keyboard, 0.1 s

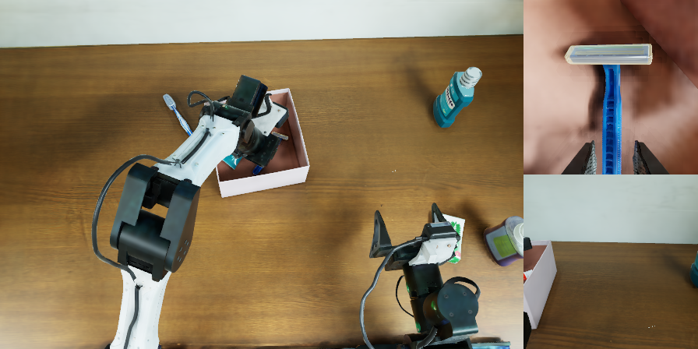R 260 731 217, -10 8 99, 99 0 10, 98. L 22 883 404, 36 92 16, 80 -22 -55, 22. Camera 907, 1 93 37, 100 -1 0

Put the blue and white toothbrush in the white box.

L> r14 x1
